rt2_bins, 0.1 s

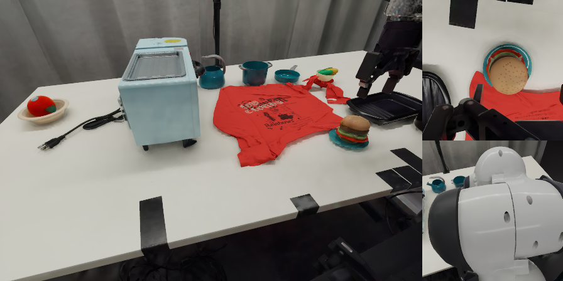R 425 -173 146, -7 7 -100, 3 100 7, 88. Camera 137 378 391, 73 -28 -62, -38 -93 -3

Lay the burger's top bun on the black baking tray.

0 128 128 124 129 129 127 2
